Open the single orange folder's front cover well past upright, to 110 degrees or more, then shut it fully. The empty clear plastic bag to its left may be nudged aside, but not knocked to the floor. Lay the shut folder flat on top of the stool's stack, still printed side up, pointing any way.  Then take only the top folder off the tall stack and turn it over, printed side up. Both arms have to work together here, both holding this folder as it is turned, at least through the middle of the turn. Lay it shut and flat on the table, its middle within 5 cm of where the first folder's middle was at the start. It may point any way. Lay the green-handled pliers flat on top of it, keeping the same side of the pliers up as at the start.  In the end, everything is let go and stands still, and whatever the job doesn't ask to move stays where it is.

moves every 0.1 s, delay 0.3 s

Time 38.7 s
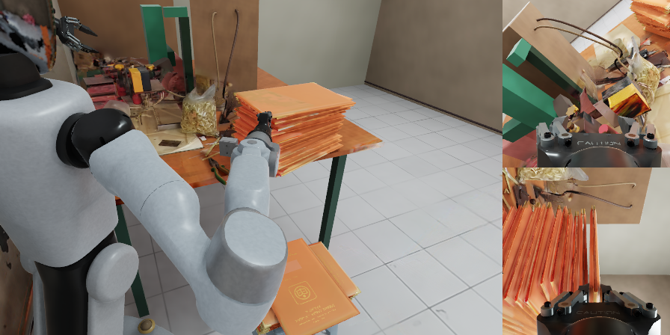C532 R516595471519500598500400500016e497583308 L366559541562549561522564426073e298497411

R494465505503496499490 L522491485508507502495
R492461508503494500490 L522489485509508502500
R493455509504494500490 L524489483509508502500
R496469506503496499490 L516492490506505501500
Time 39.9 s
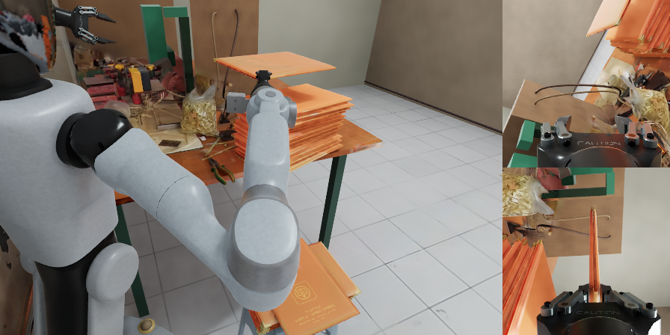C532 R508568480496499600506400500016e505584317 L390546526576533556498587451064e299497404

R487467517502487502490 L527485482510509503500
R488469516502489502490 L525486484510508502500
R490470515501490502490 L526486487509507502500e495503507
R489470516501489503490 L530486487509508502500e495502511
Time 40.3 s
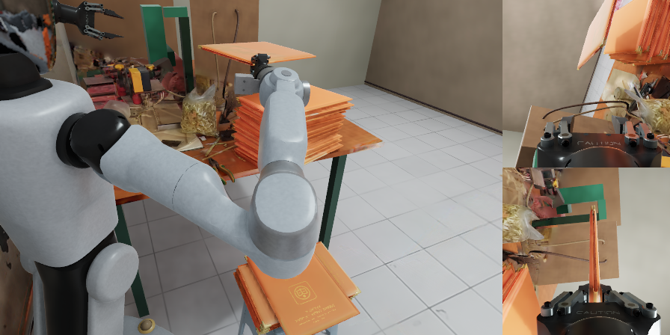C532 R501558487478499597510401502016e512579326 L400541519581528551491593465055e296498404

R487467516502488503490 L531481488510508502500
R494478510501493501490 L518489493506505501500
R491473513501490502490 L526482496506505501494
R483463519501484504490 L540473498508506502494
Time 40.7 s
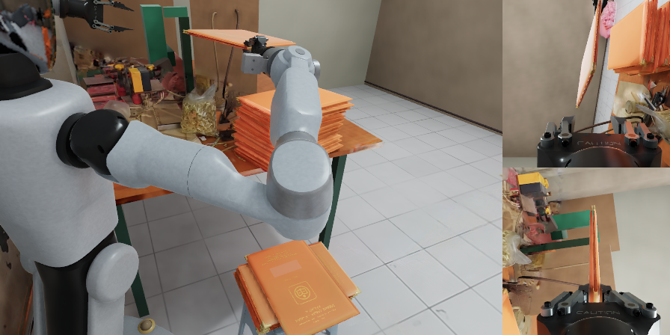C532 R495548494461498592514401504016e518572337 L411535514586523546485597479053e297498407

R481459523502484504490 L543467502507505502495e519490521
R488464521501487504490 L536469509503503500500e517493522
R496477512501493503490 L519481508
R502489505 L506493503
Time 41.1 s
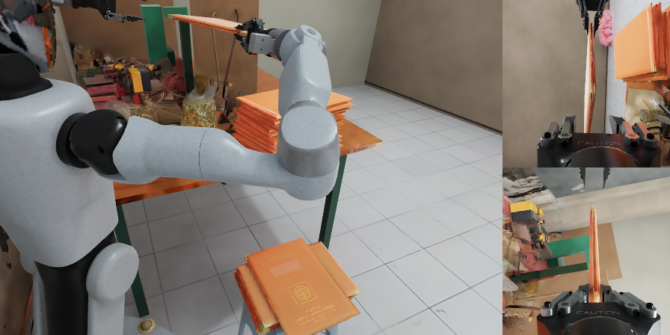C532 R488538500444497583517402508016e522565350 L424527512589521541481598490048e302495410

R504495500
R500495499
R500495499
R500496499
